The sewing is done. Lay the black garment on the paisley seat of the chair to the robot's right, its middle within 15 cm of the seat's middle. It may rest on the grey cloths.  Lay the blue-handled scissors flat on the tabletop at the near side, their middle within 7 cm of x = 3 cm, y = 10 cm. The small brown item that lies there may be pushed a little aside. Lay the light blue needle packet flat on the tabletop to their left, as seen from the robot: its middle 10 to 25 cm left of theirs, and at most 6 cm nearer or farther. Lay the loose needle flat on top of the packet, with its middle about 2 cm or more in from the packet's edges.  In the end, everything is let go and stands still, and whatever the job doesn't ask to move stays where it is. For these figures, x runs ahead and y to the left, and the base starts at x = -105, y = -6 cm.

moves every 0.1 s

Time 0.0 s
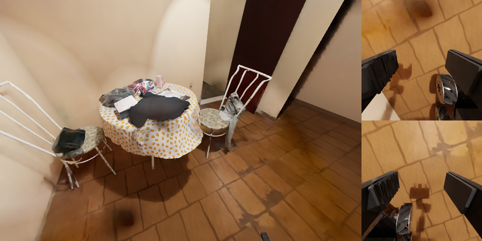C537 R601727282501596527600498503072e606624197 L384731259498597523600502499072e385617183 E500537

L502499503e500501501
L509496514502499498500e501504505
L519494528504499495500e501507511
L529490540505499493500e500511519
L538483553506499492500e500514525
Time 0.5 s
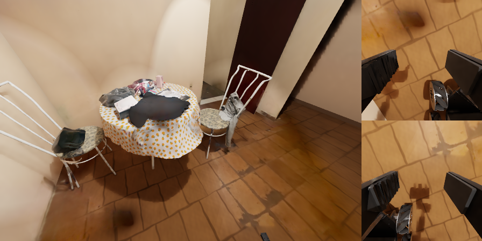C537 R601727282501596527600498503072e605624197 L394728273506596528600494499072e385621190 E500537

L547476563507499490500e502516532
L555469571508500487500e502516538
L562459576509501486500e502516544
L567448578509501485500e503514550
L572438577509503484500e504512556
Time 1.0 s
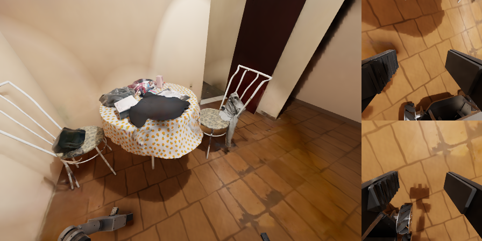C537 R601727282501596527600498503072e605624197 L423711307527587540596472497072e385628210 E500537

L575427573509505484500e505508561
L576416566508507484500e506503565
L575408557508509485500e506497569
L571402547507510487500e506490571
L566399534506512489500e506483572
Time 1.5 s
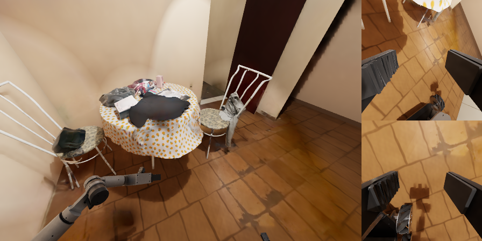C537 R601727282501596527600498503072e605624197 L467660341559568543580445476072e388626249 E500537

L560397522507514491500e504475570
L551401509506514493500e503468568
L542407499505514497500e501461565
L531415490505513501500e500454561
L520423484505512503500e497448554
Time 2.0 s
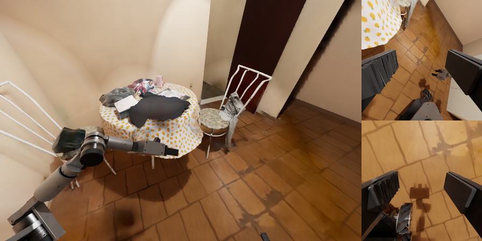C537 R601727282501596527600498503072e606624197 L490612340573561530567443453072e388606283 E500537

L510433480504511506500e495444548
L498444480503509509500e493440542
L488453480503506511500e489438534
L479461481503503513500e487437526
L470468483502501514500e485438518
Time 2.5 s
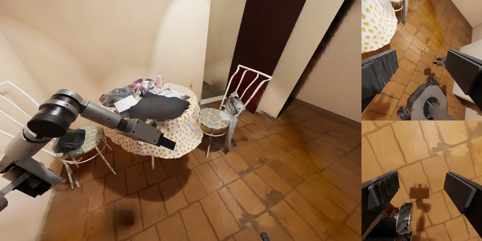C537 R601727282501596527600498503072e605624197 L485587329563575523571458443072e382574302 E500537

L463472485502499515500e482440511
L458476487501496515500e481442505
L453479488500494514500e478447499
L450481488500493513500e477452494
L449483488500491513500e477457490
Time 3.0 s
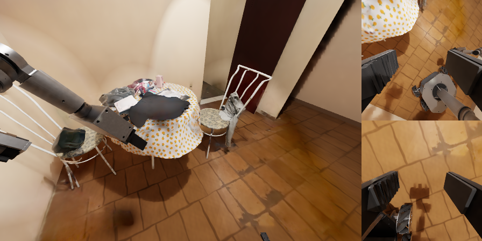C537 R601727282501596527600498503072e605624197 L459577321537589526585478452072e371546302 E500537

L449484487499490512500e478461487
L450486486498490510500e477467484
L453487485498490509500e478472483
L456489484498491508500e480477483
L460490483498492507500e481482483
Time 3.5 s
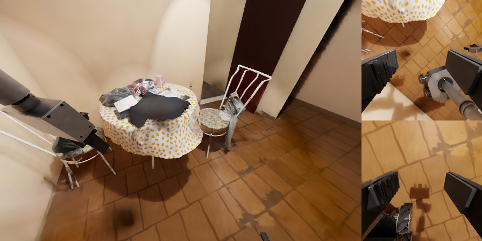C537 R601727282501596527600498503072e605624197 L434571312516596525595492469072e359530294 E500537

L465492483498492505500e483485484
L469493484497493505500e485489486
L473494486498494504500e488491488
L479496488499495503500e489493489
L483497491499496503500e492495492
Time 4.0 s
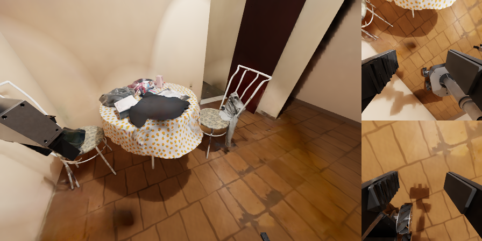C537 R601727282501596527600498503072e606624197 L420568304507598521598497480072e352525288 E500537

L488498494499497502500e495497495
L493499496e497499497
L497500499e499499499
hold
hold
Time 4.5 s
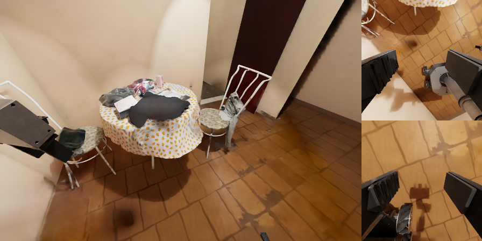C537 R601727282501596527600498503072e606624197 L417567302505598519598498483072e350524286 E500537

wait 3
R504499501e502500501
R514496506501503500500e508500502
R528491511501506499500e516500504
R542485517502508499500e525499507
R552478523504510499500e532497509
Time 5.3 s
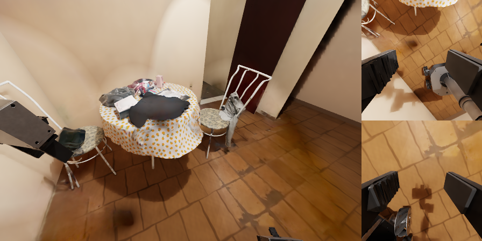C537 R615722287504596529600498493072e615623200 L417568302505598520598498483072e350524286 E500537

R561470528504511499500e539494511
R565461534506512500500e544491515
R567449541508512500500e549486517
R564438545508511501500e552481521
R557427549509510502500e554476524
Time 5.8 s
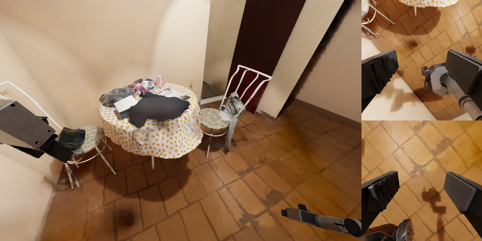C537 R646699306510592537596501472072e637618207 L417568302505598520598499483072e350524286 E500537

R548416551510508502500e554469526
R535407552510506503500e553462529
R518401551510503504500e550456533
R500397548510499504500e545450535
R483397542508496505500e539445538
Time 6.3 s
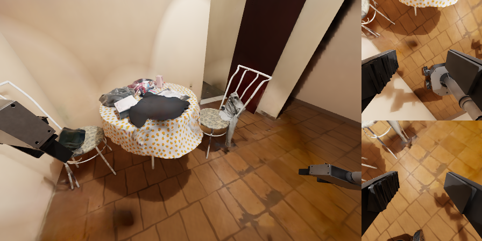C537 R659642336505584554592517465072e665593226 L417568302505598520598499483072e350524286 E500537

R466400534505494505500e532441541
R451407523503491503500e524438543
R439416511501489502500e515437543
R430427499498488501500e507437543
R426439488495486499500e499437543
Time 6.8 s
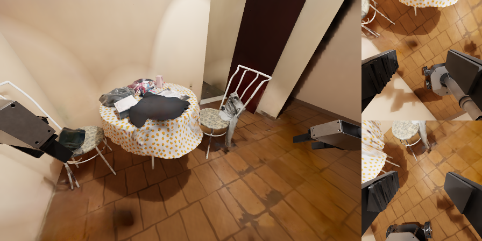C537 R627596342489583554595524481072e675560248 L417568302505598520598499483072e350524286 E500537

R427452477493485498500e491441541
R431464468492486496500e485446538
R437475461491487494500e480449536
R446479458491487493500e476454532
R455487456491488492500e474460528
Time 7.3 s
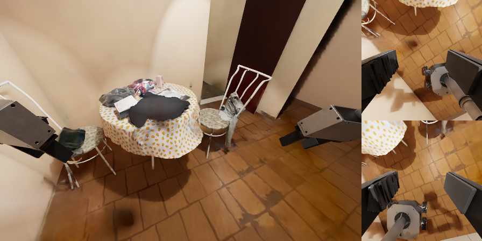C537 R593579322486592536599515502072e666533268 L417568302505598520598499483072e350524286 E500537

R464493457492489491500e473466525
R472496461493490491500e474472521
R480498466494493492500e476477517
R486499472495494493500e481483513
R491499481496495495500e486488509
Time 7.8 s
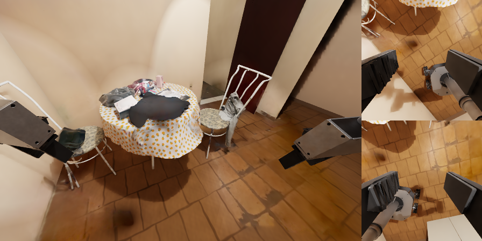C537 R581577303495597523599501516072e654519277 L417568302505598520598499483072e350524286 E500537

R496500490498498498500e492494504
R499501496e498499502
hold
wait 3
B505501500
B510502500
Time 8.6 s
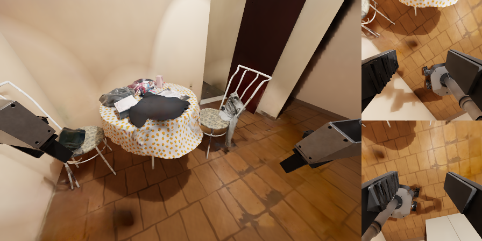C537 R580577301496597522599500517072e653518278 L417567302505598520598499483072e350524286 E500537

B514502500
B518503501
B518504501
B519504501
B519504500
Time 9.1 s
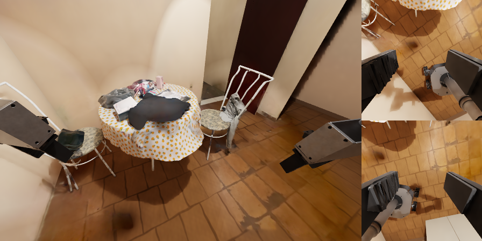C537 R582580301496597522599500517072e655521277 L419571301505598520599499483072e353528285 E500537

B519504500
B519504501
B518504501
B518504501
B518504501
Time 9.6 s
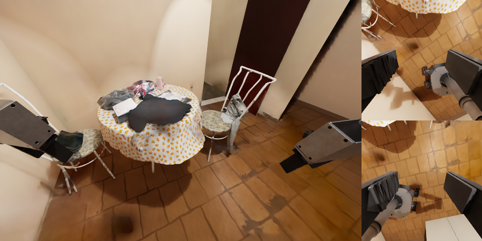C537 R582577301496597522598500518072e655518279 L419567301505598520599499483072e353524285 E500537

B518503501
B519503501
B519503501
B519504501
B519504501
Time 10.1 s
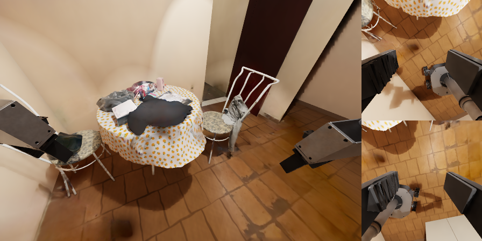C537 R581578302496597522599500517072e654519279 L418568302505598520599499483072e352525286 E500537

B518504500
B518504501
B518504501
B518504501
B519504501
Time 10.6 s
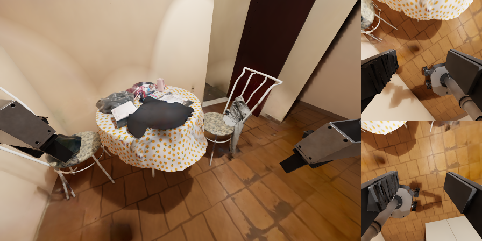C537 R580577301496597522599500517072e652518277 L417568302505598520598499482072e350524286 E500537

B519504501
B519504501
B519504501
B518504501
B518503501
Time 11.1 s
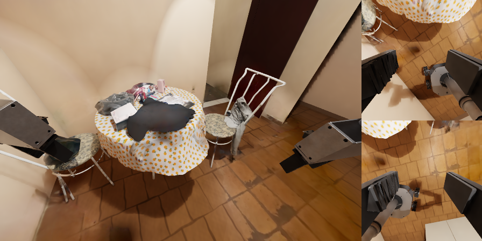C538 R582577300496597522599500517072e654518277 L418568300505598520598499483072e352524285 E500537

B518503501
B518503501
B519504500
B519504500
B519504501
